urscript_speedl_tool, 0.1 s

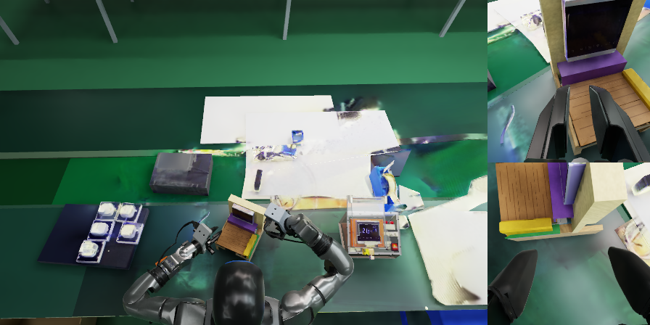R 96 975 401, -48 81 33, 51 -4 86, 64. L -105 1013 396, 63 36 69, 74 1 -68, 17. Camera 1178, -1 82 57, 100 1 0

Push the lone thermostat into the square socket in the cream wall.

speedl(in_tool([-0.220, -0.032, -0.006, -0.04, 0.57, 0.25]), a=5) # right
rq_move(38) # right
speedl(in_tool([-0.016, -0.097, -0.104, -0.13, -0.71, 0.13]), a=5) # left
rq_move(125) # left
